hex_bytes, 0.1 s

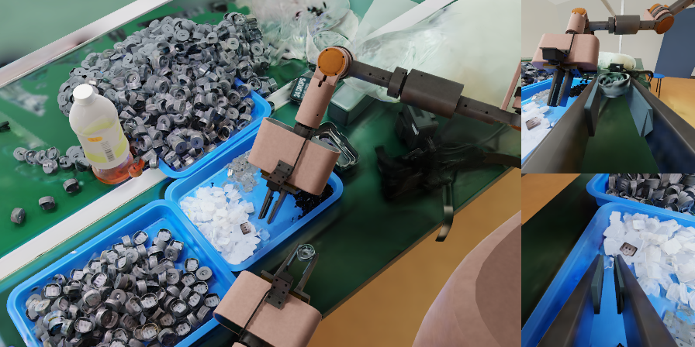R 14 945 531, -37 70 -61, -86 -2 50, 10. L 71 894 422, 51 0 86, 86 0 -51, 25. Camera 988, 0 84 55, 100 0 0

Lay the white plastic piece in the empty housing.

8107FC817800800800FFF800800800800800800FFF
